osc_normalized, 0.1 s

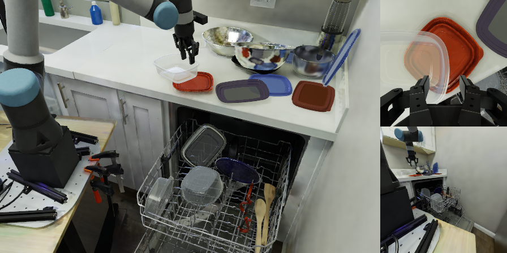R 456 392 138, 10 9 -99, 71 -70 0, 45. Camera 583 -659 654, -8 77 -64, 99 12 1

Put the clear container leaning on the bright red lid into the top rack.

[0.006, 0.007, -0.096, 0.000, 0.000, 0.000, -0.05]
